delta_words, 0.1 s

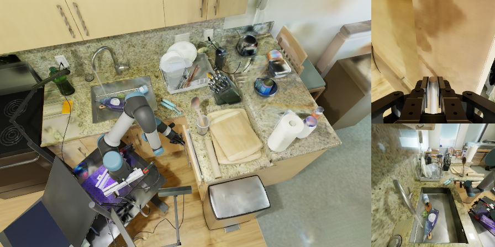R -27 1669 803, 69 67 -26, 72 -67 19, 11. Camera 1592, 0 86 51, 100 0 0

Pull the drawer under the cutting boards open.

R left 27 up 1 near 7 tipnear 1 tipleft 2 close 11
